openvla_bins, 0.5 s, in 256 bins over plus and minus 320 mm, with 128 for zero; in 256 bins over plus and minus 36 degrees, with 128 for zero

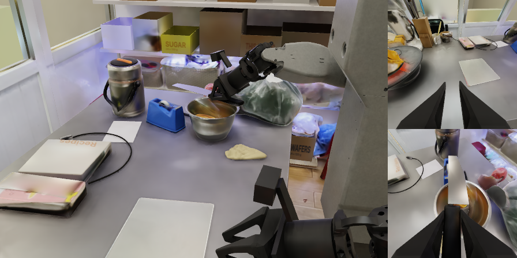R 70 -107 1050, -56 38 74, 64 -37 67, 32. L 47 160 464, -84 19 51, 40 -44 81, 27. Camera 580, -1 -88 -48

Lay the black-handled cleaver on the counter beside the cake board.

122 138 108 128 97 110 0 128 128 128 128 128 128 79
